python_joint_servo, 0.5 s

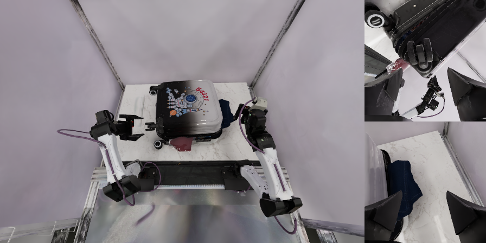R joints 8 42 50 -29 21 12, 271 -319 285, 92 -23 -33, -26 -96 -7, 84. L joints 26 56 66 -77 36 -63, 203 263 271, 54 -40 -74, 80 -2 60, 84. Camera -169 13 963, 50 3 -87, 0 -100 -3
right.servo_j([0.133, 0.741, 0.876, -0.504, 0.364, 0.202])
right.gripper.move(0.084)
left.servo_j([0.456, 0.974, 1.158, -1.341, 0.634, -1.097])
left.gripper.move(0.084)

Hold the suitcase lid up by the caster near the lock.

left.servo_j([0.479, 0.981, 1.143, -1.385, 0.702, -1.128])
